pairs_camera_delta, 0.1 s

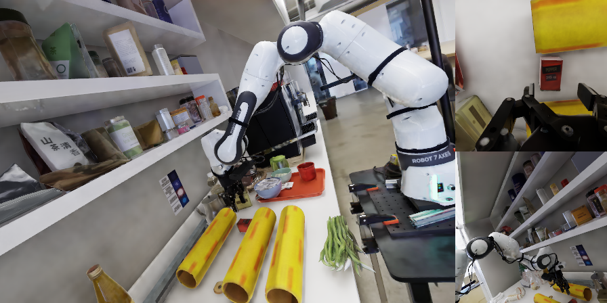R 52 235 938, 38 90 21, -48 38 -79, 66. Camera 543, -37 -91 -20

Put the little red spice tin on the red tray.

position x=+15 y=+49 z=+11 rotation rx=+0.8 ry=+1.2 rz=+1.2 grip=-1
